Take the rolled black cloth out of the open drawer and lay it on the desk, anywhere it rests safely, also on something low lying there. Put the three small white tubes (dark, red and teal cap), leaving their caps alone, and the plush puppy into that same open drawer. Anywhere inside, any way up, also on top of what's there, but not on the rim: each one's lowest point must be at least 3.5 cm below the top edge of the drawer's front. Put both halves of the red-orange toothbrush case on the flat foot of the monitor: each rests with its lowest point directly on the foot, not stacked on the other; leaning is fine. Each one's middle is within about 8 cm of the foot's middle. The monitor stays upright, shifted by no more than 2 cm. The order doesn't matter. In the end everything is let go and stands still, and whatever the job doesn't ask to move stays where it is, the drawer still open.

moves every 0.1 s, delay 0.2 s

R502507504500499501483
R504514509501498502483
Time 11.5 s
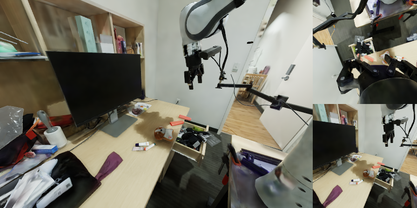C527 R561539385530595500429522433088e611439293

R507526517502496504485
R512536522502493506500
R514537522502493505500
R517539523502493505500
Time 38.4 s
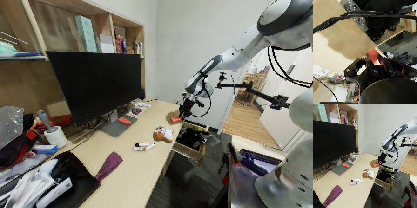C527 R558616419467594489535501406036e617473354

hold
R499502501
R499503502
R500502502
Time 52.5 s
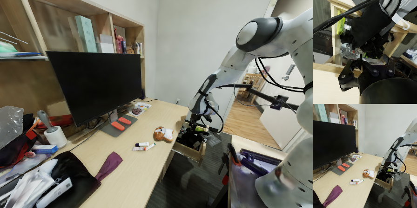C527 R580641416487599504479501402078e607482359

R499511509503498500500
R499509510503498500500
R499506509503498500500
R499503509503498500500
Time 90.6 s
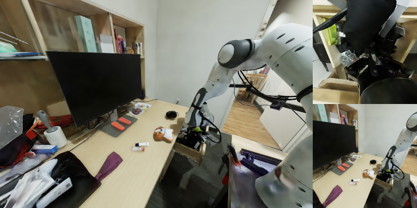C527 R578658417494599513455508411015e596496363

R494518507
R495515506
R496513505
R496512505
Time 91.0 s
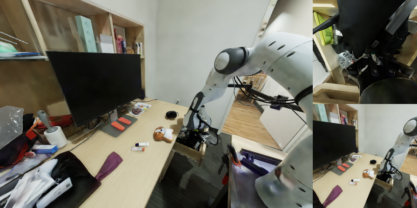C527 R577664418493599513455508411015e595503365

R497512504
R497513504
R497512503
R497510503
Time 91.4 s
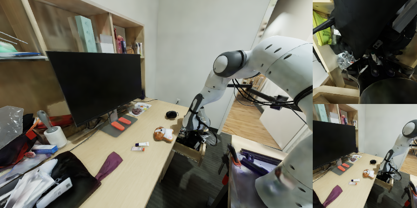C527 R576667419493599513455508411015e594507366

R497507502
R497504502502501499514
R498503502502501499513
R498502501502501499513
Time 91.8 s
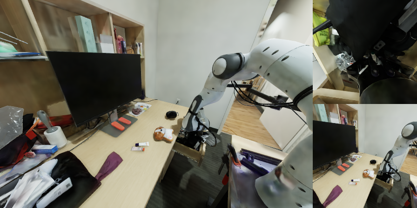C527 R576670420493599513455508411015e594509366

R499502501502501499505
R499502500
R499502500
hold
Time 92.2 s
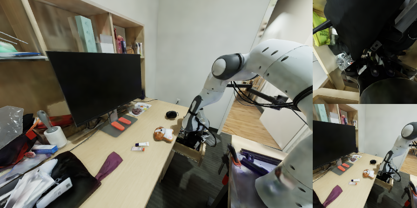C527 R576670420493599514454509412028e594509366

hold
hold
hold
hold
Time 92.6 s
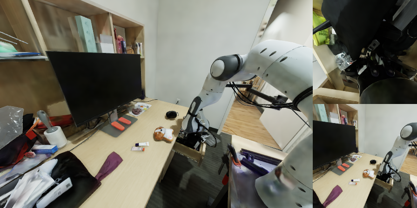C527 R575670420494599515454511412028e592510366

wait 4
R501490498
R501480497
R503458495
R504437491
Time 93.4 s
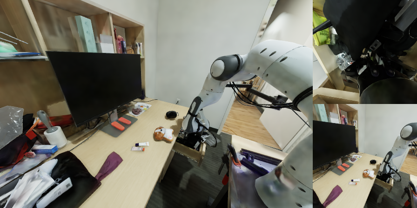C527 R575670420494599515454511412028e592509365

R506419487
R507432484
R508427479497500500500
R508425476495499499500
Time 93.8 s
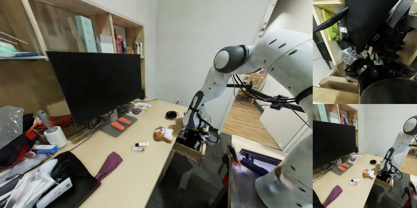C527 R575658422494598518454513412028e593499363

R508417475495498499500
R507434478495498499500
R506429477495497499500
R505426475495496499500
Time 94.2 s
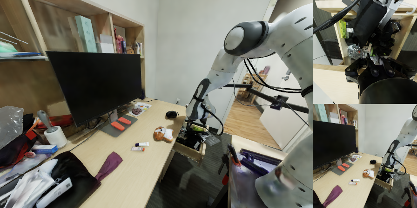C527 R576639421494598517455513412028e595482357

R490426467495495498520
R477426459494493498520
R465443453495494499517
R459461451496495499507
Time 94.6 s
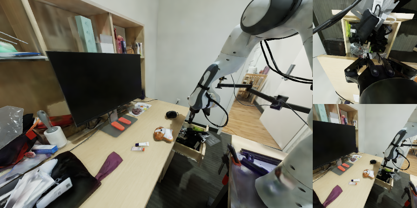C527 R576621418495599515458511410036e597467347

R460476453496495499500
R471487462496497498500
R473490466497497498500
R472491469497497498500
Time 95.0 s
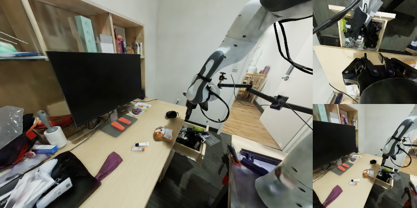C527 R564610407494599512463509407049e594458336

R469490467497497498500
R475490472498498498500
R474489471498498498500
R473489470498497498500
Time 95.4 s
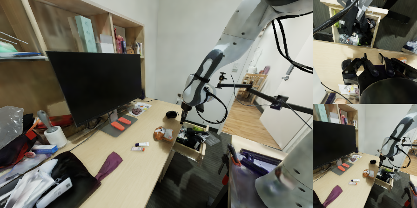C527 R555610400495599510466507406049e591457333

R469489468498497498500
R475489473498498498500
R474489472498498498500
R473489472498497498500
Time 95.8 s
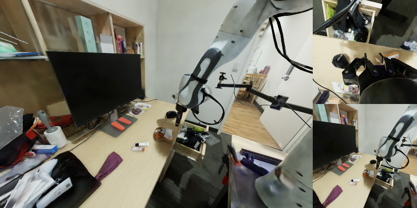C527 R543609392495600508469506405049e587456329

R469489470498497497500
R475489475498497498500
R472489475498497498500
R470489475498497498500
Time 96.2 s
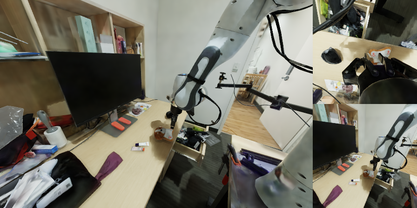C527 R534609384496600507472505404049e583455326

R465490472498497498500
R470490476498498498500
R468491474498498498500
R467491474498497498500
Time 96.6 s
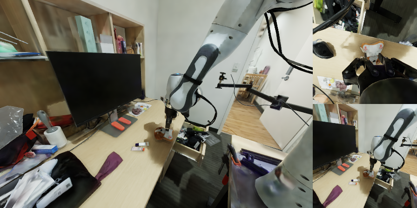C527 R525608378496600506475505403049e580455323

R464492472497497498500
R470493476498497498500
R468494476498497498500
R466496475498497497500
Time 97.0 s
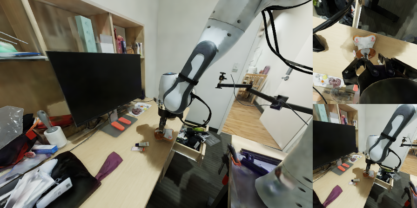C527 R515606370497600505477504403049e577455320

R462497472497497497500
R467498476497498498500
R466500476497497498500
R465501475497497498500
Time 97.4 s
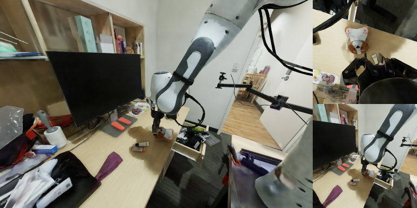C527 R507604364497600504480503402049e575456318

R461501473497497497500
R467501476498498498500
R471510479498498498500
R477518483498498498500
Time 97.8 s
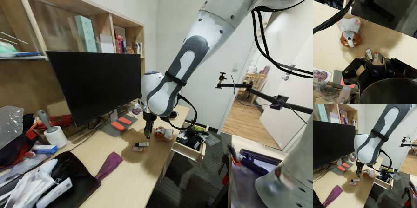C527 R496604357498600502483502401049e570458317

R481523486498498497500
R483523488498498498500
R484520489
R487512492
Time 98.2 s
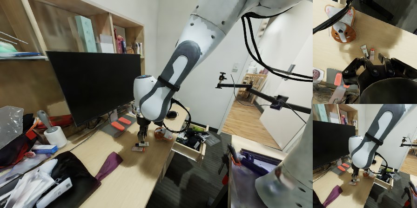C527 R490608352499600501485501401049e566461317

R489510494
R492509495
R493509496
R494510496
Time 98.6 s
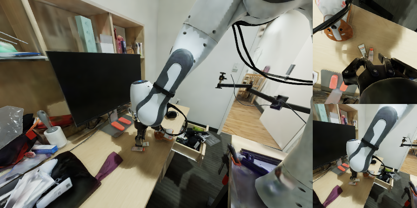C527 R487613351500600500486500401049e562465318

R494510496
R494511496
R494509496
R494506497
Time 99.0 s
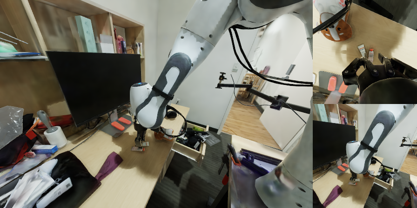C527 R487615350500600500486500401049e561466319

R494503497
R495500498
R495500497
R495500497
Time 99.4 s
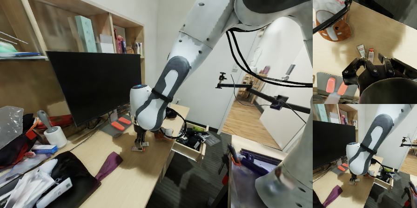C527 R487617350500600500486500401049e560468320

R496500497
R498500498
hold
hold
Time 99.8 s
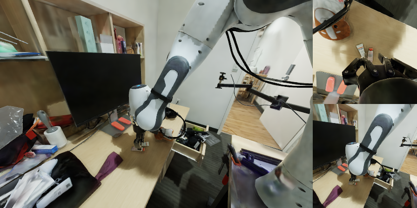C527 R486617349500600500486500401049e560468319

hold
hold
hold
hold
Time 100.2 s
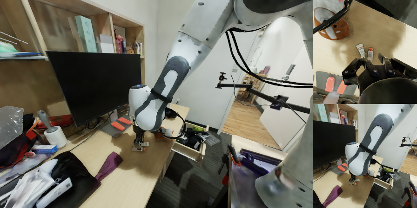C527 R486617349500600500486500401049e560468319

hold
R506504500500500500482
R513508501500500500482
R516513501500500500486
R518516500
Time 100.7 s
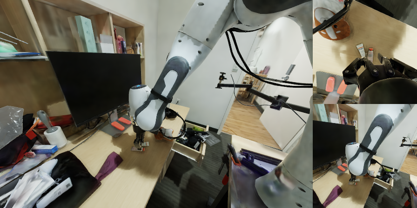C527 R486618350500600500486500401040e559468319

R514517499
R510517499
R504516499
R500514500
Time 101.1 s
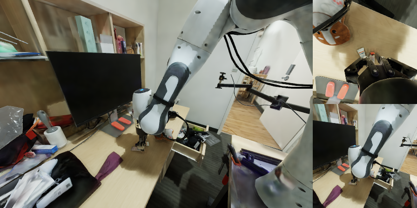C527 R489622350500600500485500401031e558470320

R495510501
R490507503
R486504504
R485503504
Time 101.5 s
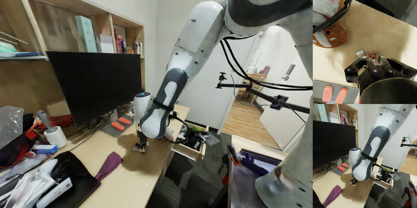C527 R490626350500600500485500401031e557472321

R486503503
R487505503
R492504502
R497504501
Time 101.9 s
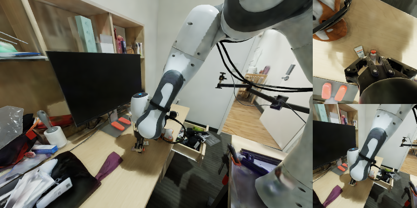C527 R485627351498600501486500401031e555474321

R500500500500500500500
hold
hold
hold
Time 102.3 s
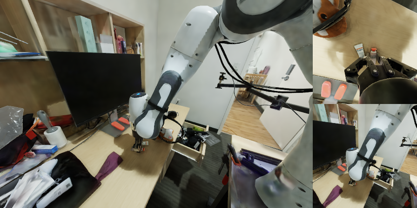C527 R483627351498600501486500401031e555475321

R501500500500500500470
R501500500500500500470
R501500500500500500473
R501501500500500500477
R501501500500500500478
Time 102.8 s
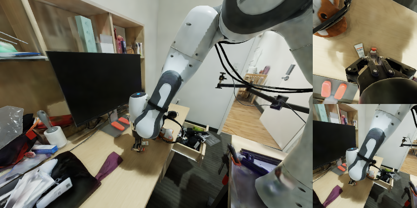C527 R483626351497600501486501401023e555475321

R501501500500500500478
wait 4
R501495499
R502489499500500499490
R502478499499500498490
R502467499
R503463498499500497490
R504461497499500497490
R505469495498500497490
R506478493498500497490
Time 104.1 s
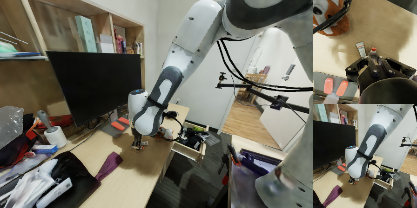C527 R482623352498600501486501401023e556473321

R506485492498500498490
R505489491
R505490492
R504489492
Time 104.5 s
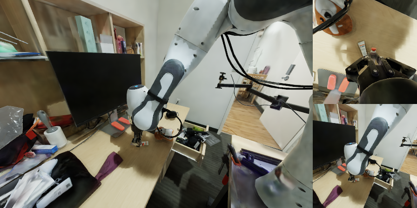C527 R482618353499600502486502401023e558470319

R503489493
R502490496
R502494498
R502498500
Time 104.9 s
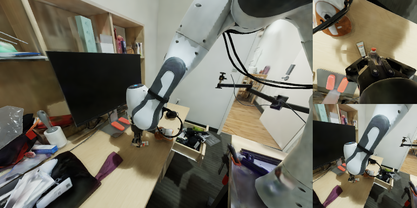C527 R483617351500600501487501401023e558469319

hold
R500503500
R498503500
R497502500
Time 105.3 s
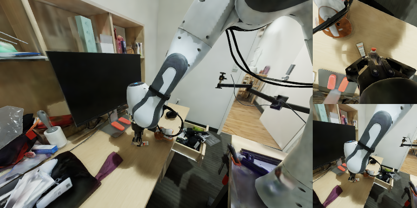C527 R484615351500600500486500401023e560467319

R497502500
R497502501
R498502501
R498502501
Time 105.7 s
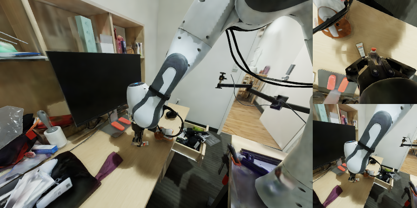C527 R484615350500600500485500401023e560467319

R498502501
R500493503500501500490
R502483504501502501490
R513478513501503501490
R525474520502503501490
R536473525502504501490
R544478527502504500490
R547483527502503501490
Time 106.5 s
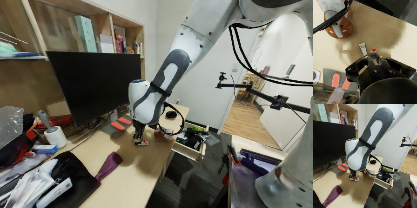C527 R486611354499600501482500402023e562465319

R548487527503503501490
R538491520502502501490
R537491520502502501490
R537491521503502502490
